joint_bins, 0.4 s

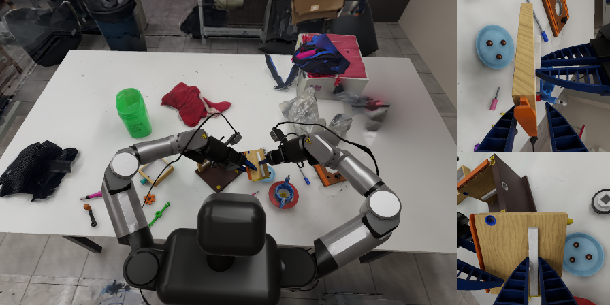R joints -101 -86 82 -97 46 -60 92, 422 -141 144, 19 60 -78, 47 -75 -46, 11. L joints 64 165 79 -90 -14 -42 -99, 386 -95 145, -7 -79 -61, -19 -58 79, 33. Camera -130 -32 1051, 55 3 -83, 5 -100 0

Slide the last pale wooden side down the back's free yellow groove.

128 128 128 128 128 128 128 0 129 131 128 128 128 131 128 85
